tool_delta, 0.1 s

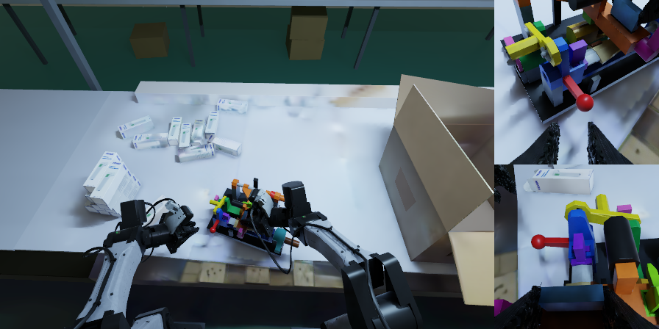R -7 728 367, -85 47 24, 34 16 92, 41. L -169 724 332, 69 57 45, 59 -7 -80, 22. Camera 872, -1 78 62, 100 1 0

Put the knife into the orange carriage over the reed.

R494500502499498502459 L500500500500500500501
